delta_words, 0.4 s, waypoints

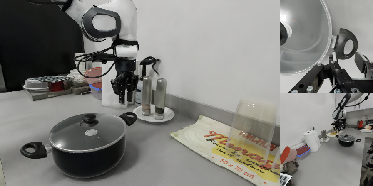R -48 219 589, 0 100 -1, 60 1 80, 35. Camera 397, 1 30 95, 100 -2 0

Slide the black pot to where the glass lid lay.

R right 32 down 11 away 23 cw 10 tipleft 1 open 1
